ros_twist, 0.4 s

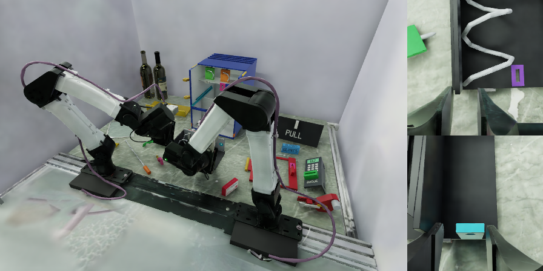R 178 -54 32, 91 -7 -40, -9 -100 -1, 31. L 189 120 82, 79 -11 -60, -11 -99 3, 17. Camera -447 -266 627, 77 29 -58, 35 -94 0

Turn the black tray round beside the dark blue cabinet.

right_twist: {linear: {x: -0.053, y: 0.009, z: 0.057}, angular: {x: -0.04, y: 0.03, z: 0.06}}
right_gripper: {position: 0.031}
left_twist: {linear: {x: 0.007, y: 0.079, z: 0.094}, angular: {x: -0.04, y: 0.11, z: 0.03}}
left_gripper: {position: 0.017}
